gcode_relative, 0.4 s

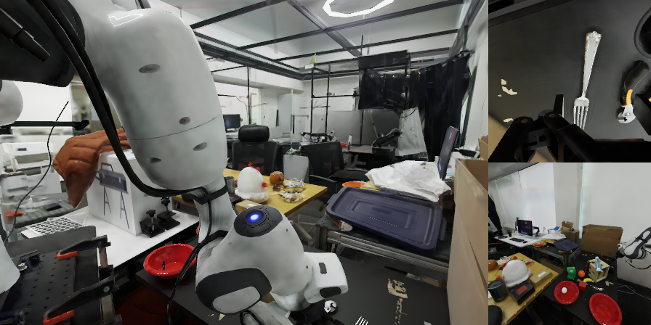R 567 -313 73, 49 -2 -87, -3 100 -4, 72. Camera 205 -571 519, 55 82 -19, 83 -56 -2

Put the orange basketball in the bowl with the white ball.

G91 G1 X10.1 Y30.8 Z86.9 A-2.5 B4.7 C5.4 S87.8
